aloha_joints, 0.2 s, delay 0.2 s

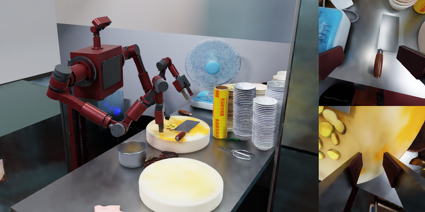R joints 153 -95 -112 -79 30 133 23, 455 -127 112, 5 10 -99, 27 -96 -8, 35. L joints -108 -86 114 -143 2 126 -21, 471 414 141, 57 -2 -82, -4 -100 0, 92. Camera 1026 -1741 874, -32 88 -34, 94 34 0
[-1.893, -1.496, 1.982, -2.495, 0.040, 2.195, -0.363, 1.00, 2.671, -1.666, -1.953, -1.384, 0.525, 2.314, 0.394, 0.38]

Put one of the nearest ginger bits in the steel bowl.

[-1.893, -1.496, 1.982, -2.495, 0.040, 2.195, -0.363, 0.99, 2.717, -1.986, -1.958, -1.112, 0.253, 2.269, 0.339, 0.36]
